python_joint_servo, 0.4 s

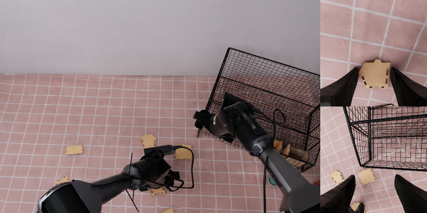R joints 21 98 -76 -2 55 47, 364 -150 148, 25 10 -96, -38 -91 -19, 64. L joints -51 114 -69 -1 48 -60, 229 17 12, 0 0 -100, 16 -99 0, 54. Camera 18 8 939, 47 0 -88, 0 -100 1
right.servo_j([0.371, 1.711, -1.325, -0.038, 0.960, 0.824])
right.gripper.move(0.064)
left.servo_j([-0.898, 1.986, -1.211, -0.018, 0.833, -1.048])
left.gripper.move(0.054)

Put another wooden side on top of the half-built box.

right.gripper.move(0.066)
left.servo_j([-0.895, 1.953, -1.230, -0.013, 0.888, -1.046])
left.gripper.move(0.040)
